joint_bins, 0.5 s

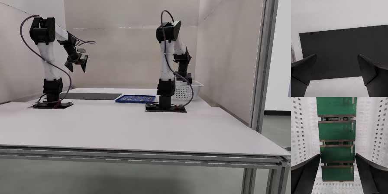R joints -25 86 52 -21 -15 -18, 329 -422 67, 60 0 -80, -2 -100 -2, 79. L joints 5 76 67 -37 8 8, 350 319 187, 69 -7 -72, -10 -99 0, 95. Camera -890 -273 226, 98 8 -18, 8 -100 0

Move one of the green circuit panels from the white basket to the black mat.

128 127 126 130 128 129 197 128 128 128 128 128 128 255
